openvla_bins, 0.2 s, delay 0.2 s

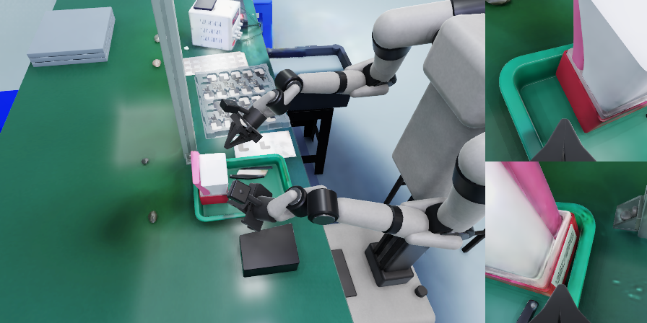R -42 -47 999, -68 71 18, -38 -55 74, 0. L -28 107 878, -76 -4 65, 35 -87 35, 0. Camera 834, 0 -63 -78

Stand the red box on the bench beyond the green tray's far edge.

124 131 132 128 129 128 0 124 128 134 128 129 128 0
